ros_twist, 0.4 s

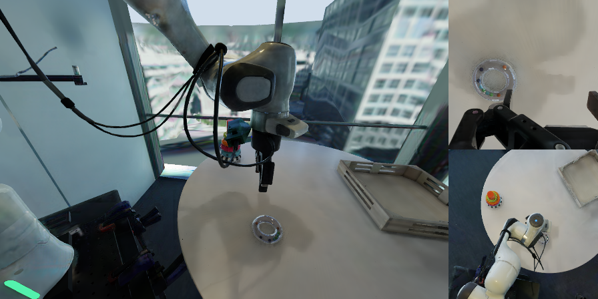R 542 -198 107, -3 -1 -100, 68 73 -3, 87. Camera 212 -430 424, 56 68 -47, 77 -64 -1

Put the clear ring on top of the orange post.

twist: {linear: {x: -0.034, y: -0.069, z: -0.092}, angular: {x: 0.01, y: -0.01, z: -0.01}}
gripper: {position: 0.087}
